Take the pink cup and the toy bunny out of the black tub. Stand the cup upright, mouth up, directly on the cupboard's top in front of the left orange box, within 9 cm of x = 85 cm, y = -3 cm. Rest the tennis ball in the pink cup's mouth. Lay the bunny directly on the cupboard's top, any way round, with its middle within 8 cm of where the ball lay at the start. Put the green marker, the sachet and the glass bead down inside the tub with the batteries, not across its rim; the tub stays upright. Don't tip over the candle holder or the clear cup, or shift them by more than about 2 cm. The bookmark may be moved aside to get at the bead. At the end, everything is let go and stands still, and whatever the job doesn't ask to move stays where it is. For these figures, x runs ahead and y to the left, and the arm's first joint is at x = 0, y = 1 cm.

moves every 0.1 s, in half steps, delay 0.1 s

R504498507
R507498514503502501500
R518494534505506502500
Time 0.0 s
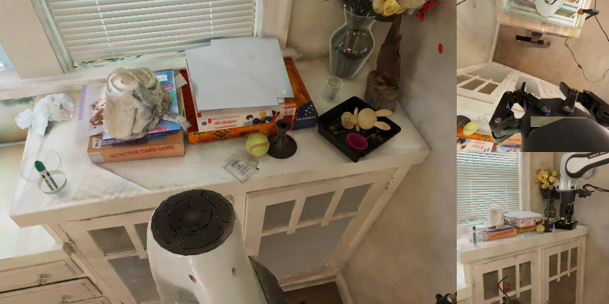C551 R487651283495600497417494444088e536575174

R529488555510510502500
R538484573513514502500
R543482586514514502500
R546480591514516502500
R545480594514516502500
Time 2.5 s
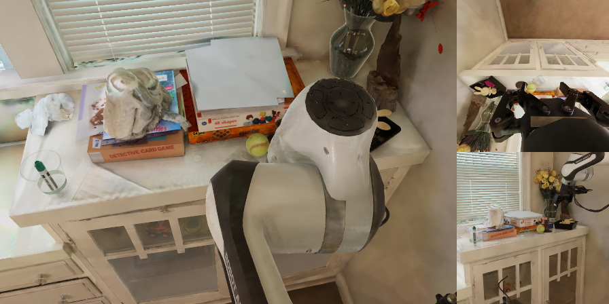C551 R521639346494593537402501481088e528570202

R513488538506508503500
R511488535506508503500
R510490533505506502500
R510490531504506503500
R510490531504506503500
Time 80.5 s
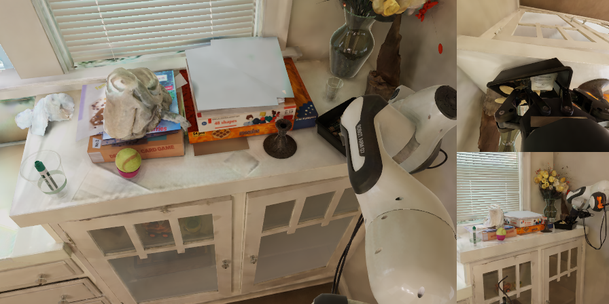C551 R585682410485585550405501470062e547619268

R507504510504502495514
R506504508504502495507
R503504505504500498507
hold
hold
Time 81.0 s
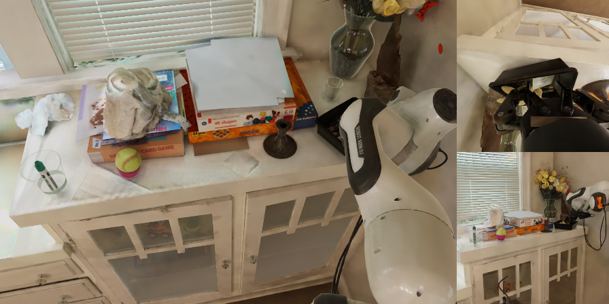C551 R586683411487585552404503471069e547620268

R498496501
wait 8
R499490498
R498482496
R496456493
R494436489
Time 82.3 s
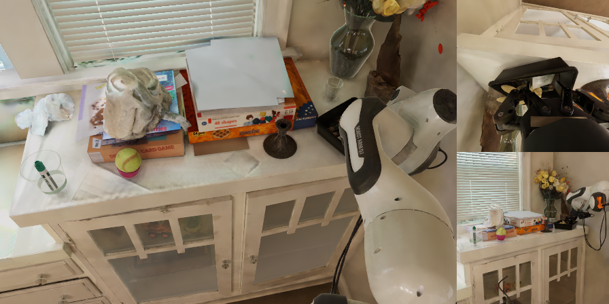C551 R586682412487584553404503471069e547619268

R494430492501510502500
R495436494502518504500
R495460491504532507500
R499484489507542510500
R501500488510550511500
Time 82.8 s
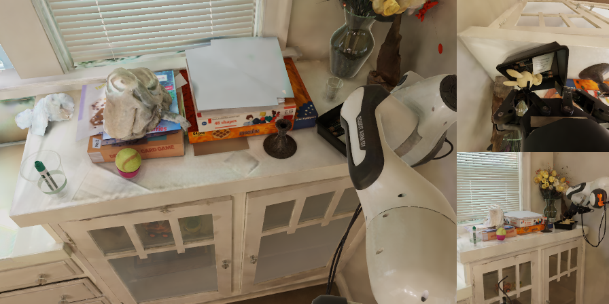C551 R586670414490581558402504478069e545615266

R501506484511552512500
R501504481511554512500
R500500479513554511500
R500498479513554511500
R500498479514554513500
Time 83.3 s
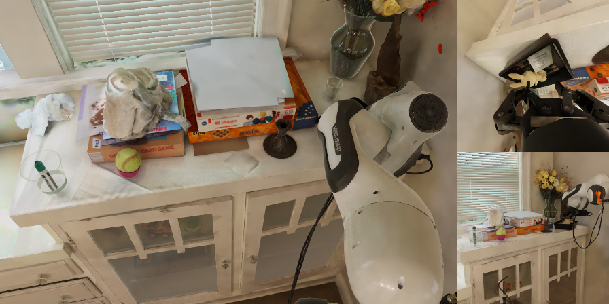C551 R586670416505574567400499509069e538609265

R499498480514554513505
R501498481515552512505
R502498486515552512505
R502498487515552512500
R504498491517552511500
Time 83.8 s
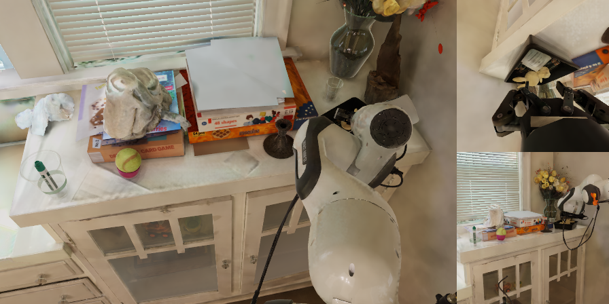C551 R586669415522567571409489540075e529607265

R505502497516552510500
R505506502518552509500
R505508506517552507500
R506508508519552506500
R506506511518552504500
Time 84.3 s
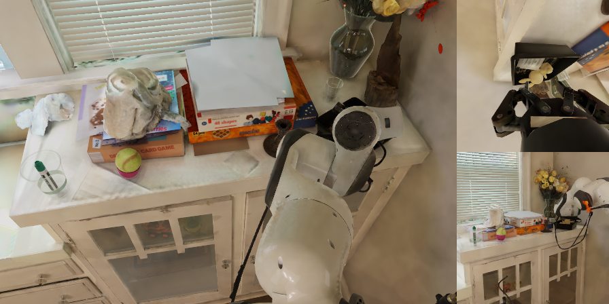C551 R587667413539563567427476564075e516610267

R507506512518550504500
R506508515516550505500
R504508516514542504500
R502508517511536503500
R501508515508528503500
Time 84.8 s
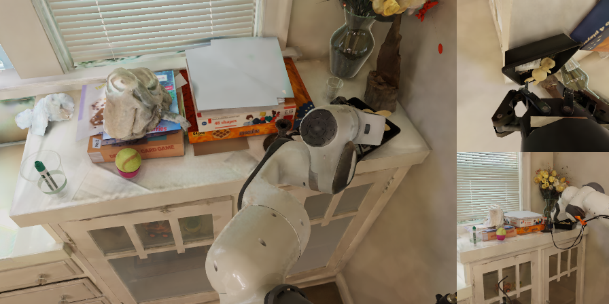C551 R588667414556557561450465579075e505620271

R502508512506524503500
R503508510502518504500
R502508508499512503500
R501510506498508501500
R501510506498506501500
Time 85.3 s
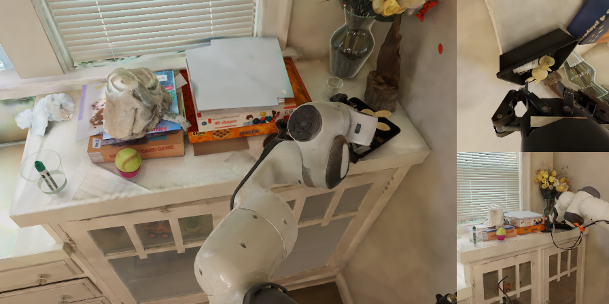C551 R588667415561555557458461582075e502626272

R500510504496506502500
R498510505496506502500
R498508505
R500504504
R504504503
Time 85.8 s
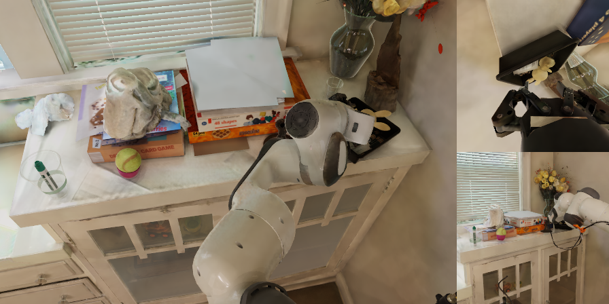C551 R587668415562556555461462584075e502627273

R505500502
R506498499
R504498498
hold
R497498499500498500505
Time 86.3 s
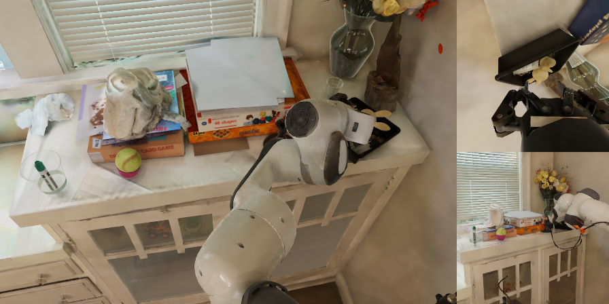C551 R588668416562556554461462584075e503628273

R496498500
hold
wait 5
R500502500503500505500
R502504504505500509500
R512508510511504521500
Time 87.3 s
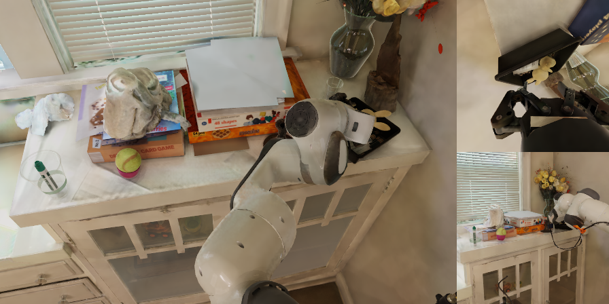C551 R588668416562556554461462584080e504628273

R521510518515506533500
R526508523520506537500
R529506525519508540500
R524506524517506536500
R514508522514506531500
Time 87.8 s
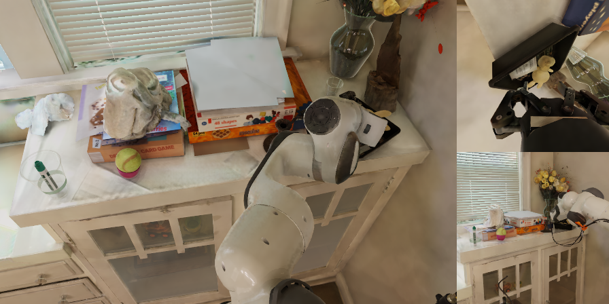C551 R592670418555561557471450581080e510627274

R506510515509504525500
R499512512506504520500
R495512507504502516500
R495514503502502512500
R501518506500502509500
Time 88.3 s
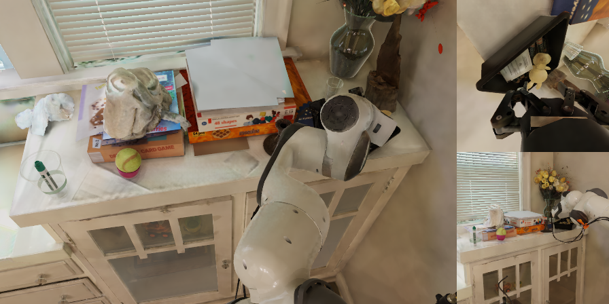C551 R594669420550562560477442578080e516627275

R505522509500502509500
R513530516499502507500
R520538521499502507500
R525542525
R524546528
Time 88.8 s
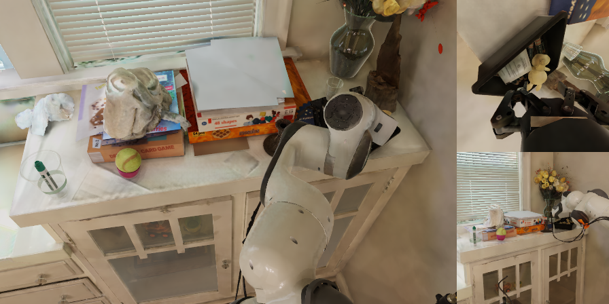C551 R595670422548563561479441578080e519628276

R520546526
R515542524
R508538520
R507534517
R504530512
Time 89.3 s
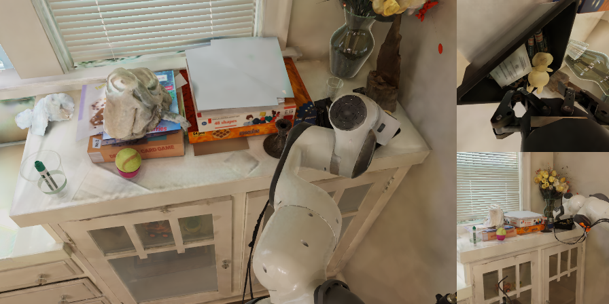C551 R598674425548563561479441578080e524634277

R502528508
R503526505
R502526504
R504526503496502502460
R504524503498502501460
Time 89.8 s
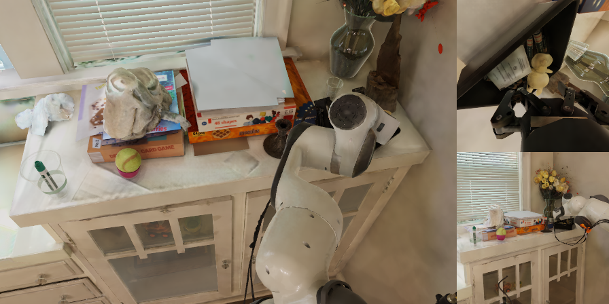C551 R598675426547564561479441578079e526636277

R504516503498502501460
R501508502500502500460
R500500500500500500460
R501498497500500500460
R501498497500500500460
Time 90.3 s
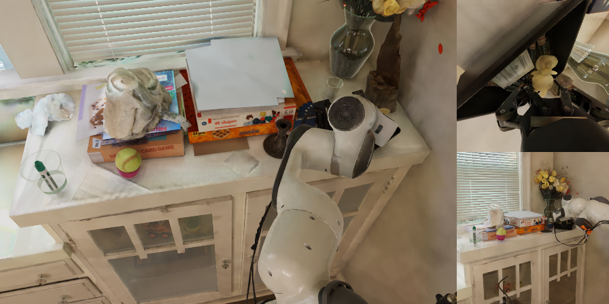C551 R598677426547564560480441579057e527638278

hold
hold
hold
hold
R499492498
R499486498
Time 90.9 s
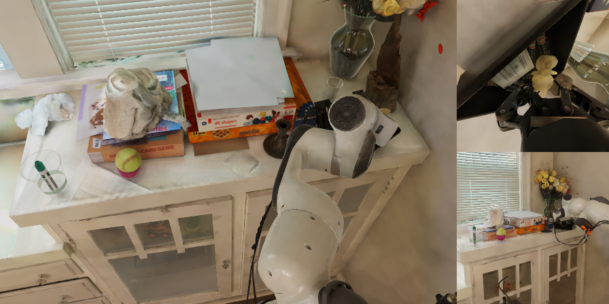C551 R598677426547564560481441578057e527638278

R499472498502500499490
R497460499504500498490
R495448496
R492440493504500500490
R489430488
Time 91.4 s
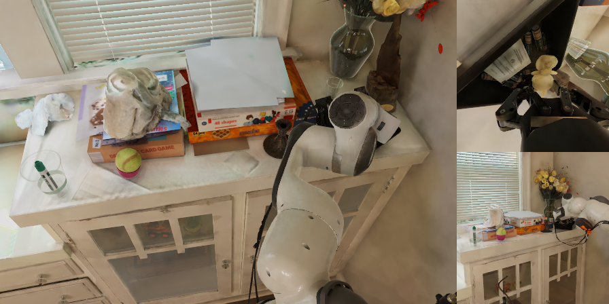C551 R599673427549563561479441578057e527637278

R488426481
R490434476
R489444474
R491462473
R491476475
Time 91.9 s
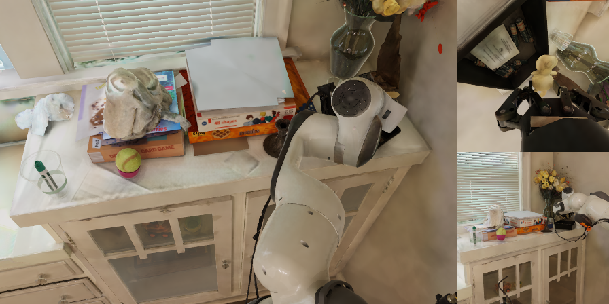C551 R598661426549560563480438576057e525631277

R492488480
R493496483
R494498485
R494498485
R495496487
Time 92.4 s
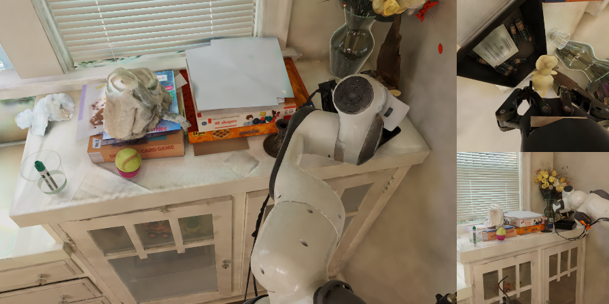C551 R598659425549561562480438576057e523629276

R493496488
R492496489
R494498492
R493500495
R496502497
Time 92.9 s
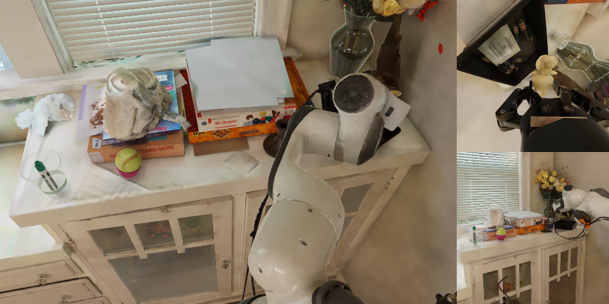C551 R597658423549562561480440577057e522627275

hold
hold
R502500504
R502498504
R502498504
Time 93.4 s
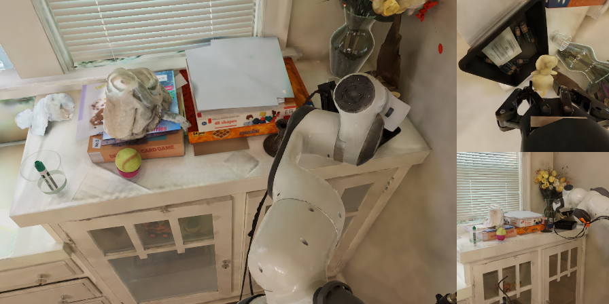C551 R597659423548563561480440577057e521625275

R502498504
R502498504
R502498504
R502498504
R495496503
R487494500500498500490
R465490494498496501490
R442484485495494503490
R423482477491494505490
R411482468488494507490
R409484460486494507490
R412484453486494507490
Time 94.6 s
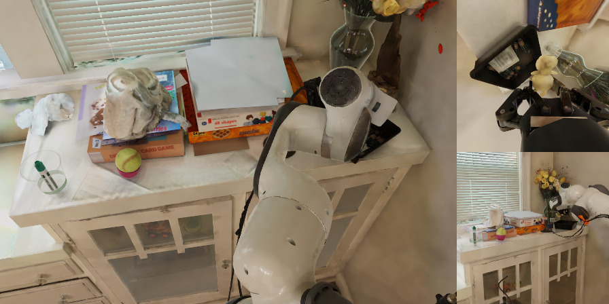C551 R585655423545565562477441578057e516621273

R418486451486494507490
R421486449483496507490
R421486449483496507490
R422486451485496506490
R421484453486496507490
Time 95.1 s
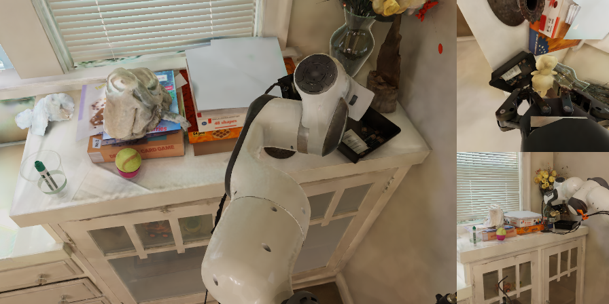C551 R568652418539571559475447581057e507612267

R423484452486496507490
R423484452486496507490
R424482454488498507490
R422482455488498507490
R422482455488498507490
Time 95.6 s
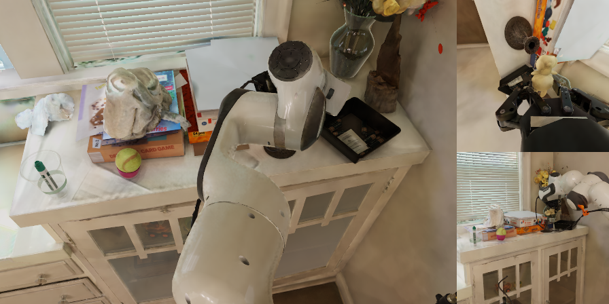C551 R551649413534576555471453583057e501605261

R422490455489500508490
R423494457487500509490
R423506457487500509490
R424516459487500509490
R428528461489500508490
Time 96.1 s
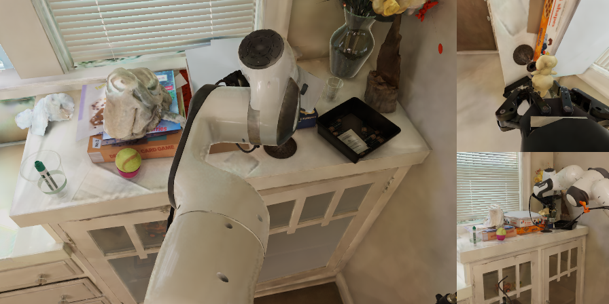C551 R534648407528582550468458585057e497601256

R430540462489500508490
R436552464489500508490
R439558466487500509490
R442562467487500509490
R446562470489500508490
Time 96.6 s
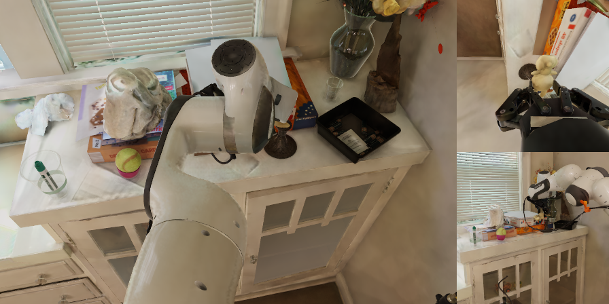C551 R520656403523586545465464587057e493601254

R454564472490500507490
R459564474490500507490
R469562480492502506490
R479558486496502505490
R491542491
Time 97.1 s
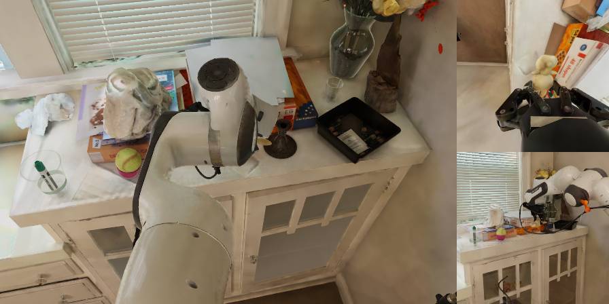C551 R510669398519590539463470588057e491601254

R499538498
R502536504503506501490
R504532507505506502490
R505530509507506501490
R507528512507506501490
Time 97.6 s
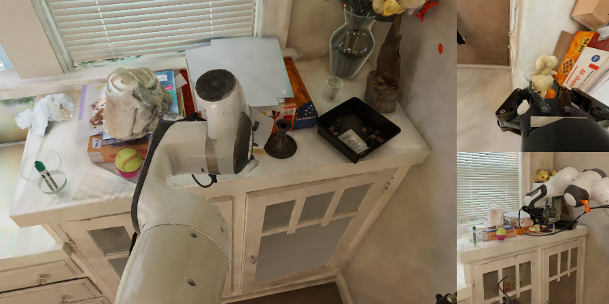C551 R508675396518592536463472589057e490602254

R508526511507506501490
R508522511507506501490
R508520511507506501490
R507522514507506501490
R507518514507506501490
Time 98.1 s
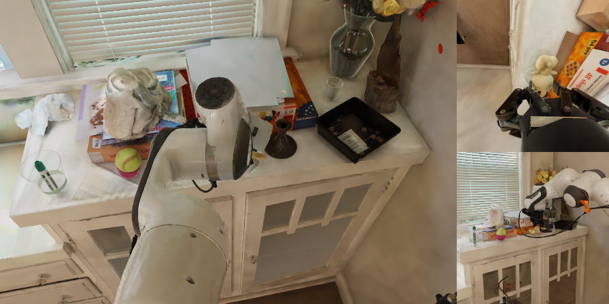C551 R508679396518591536463472589057e490602254

R507516514507506501490
R509514513507506501490
R509512513507506501490
R509508513507506501490
R509506513508506503490
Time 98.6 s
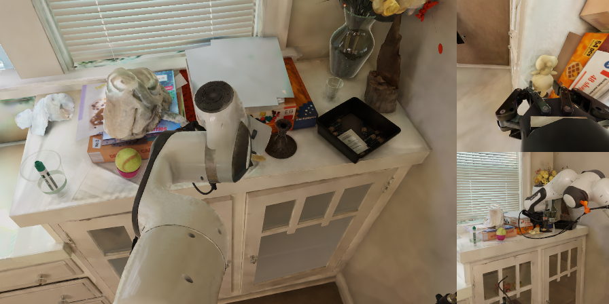C551 R508681396518591536463472588057e489603254

R509506513506506503490
R509506513505506502518
R508506511504506500518
R509504509504506500518
R508504507502504499512
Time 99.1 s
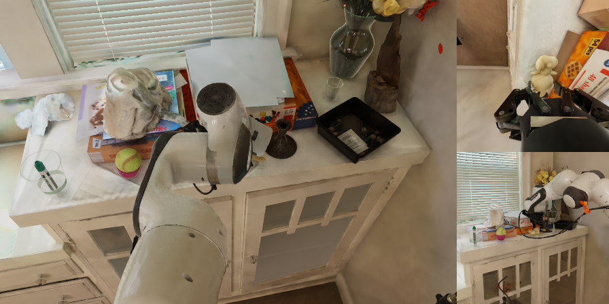C551 R508681397517591538464470588067e489603254

R506500503
hold
R498494501
R496494502
R496496500
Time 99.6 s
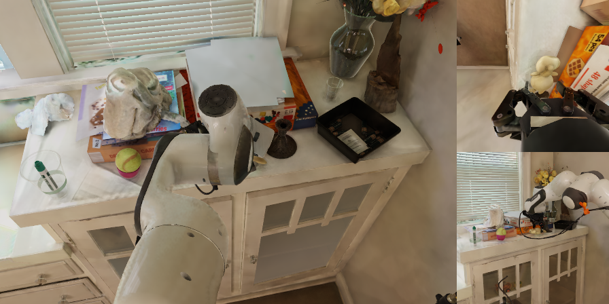C551 R510682398518590538465469589075e489604255

hold
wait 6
R499494494
R496486488
R491464475
R486446464
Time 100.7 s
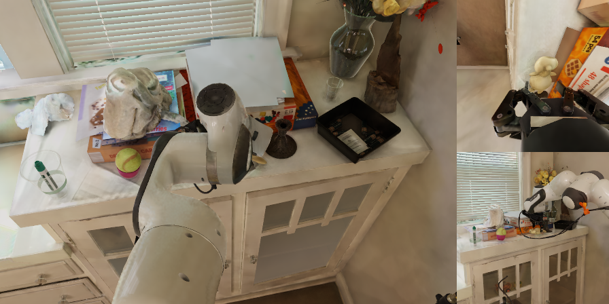C551 R509681398519590539465469588075e488604254

R473426449
R463416434
R445428430500484500500
R431446432503470496500
R420470438504462495495
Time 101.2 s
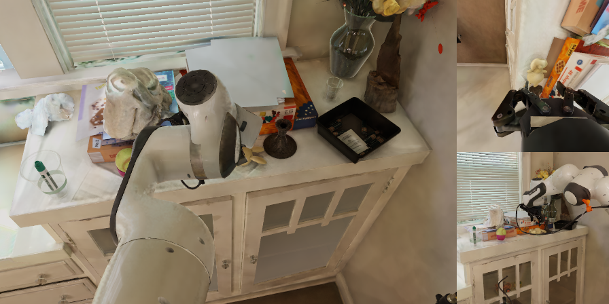C551 R502667393520589541462468587075e486598247

R416484447507456492495
R417492453509452491494
R417492458509450491500
R415490459509450491500
R413488460509450491500
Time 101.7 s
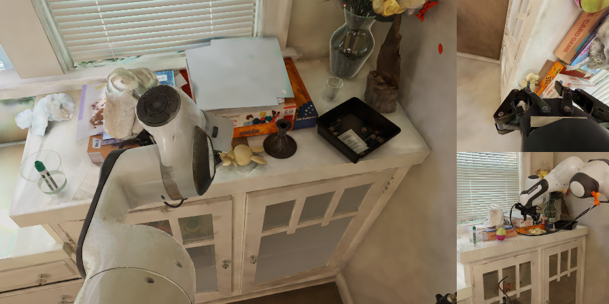C551 R485663387516586549441468574067e485591238

R411486459509448491495
R406486459510448493495
R406484459510448493494
R406484459510448493500
R406484459509448491495
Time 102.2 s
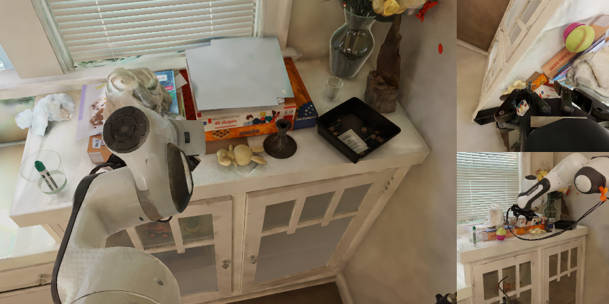C551 R469661384508582557422470554061e485588233

R406484459509448491500
R404482460509448491495
R404480460511446490500
R406480459511446490500
R406480459511448490500
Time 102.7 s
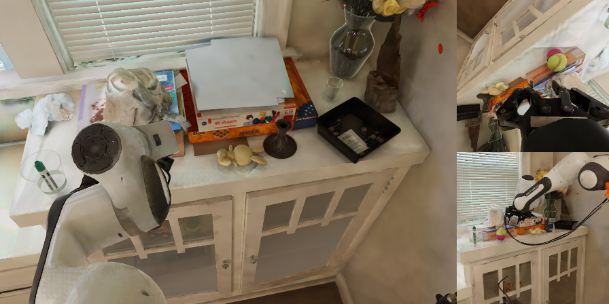C551 R451659380498578562408474530054e486586230

R406478459511448490500
R407478461512448489500
R409476464512448489493
R412474465512448489493
R411472468513448491493
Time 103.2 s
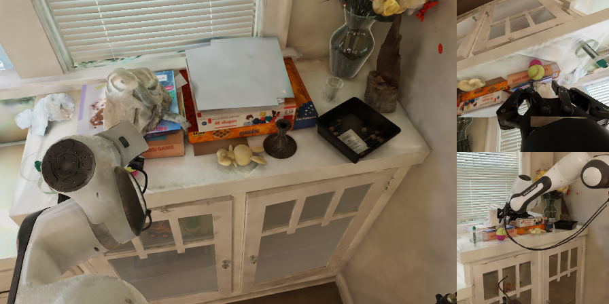C551 R433657374486576563402480502050e487585229

R410468470515448490500
R408466471515450490500
R406466472515450490500
R405466473515450490495
R406466475515452490495
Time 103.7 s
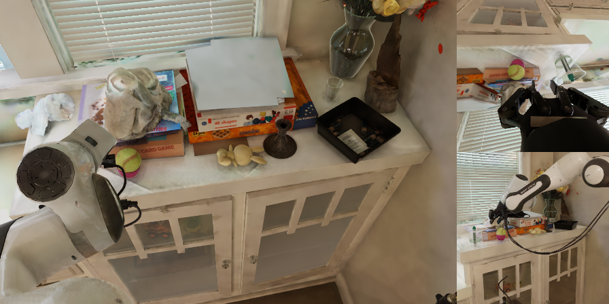C551 R416655369474574562404488473045e488585230

R433470483512464493500
R439474487511468494500
R445478490511470494500
R445482490511470494500
R454486495509476495500
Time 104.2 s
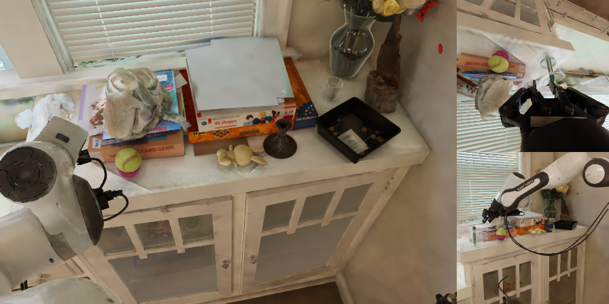C551 R404651366465573559411494454040e488586231

R460488496509478495500
R464488496507480496500
R467488497507482496500
R469488496507484496500
R469488496505484497500
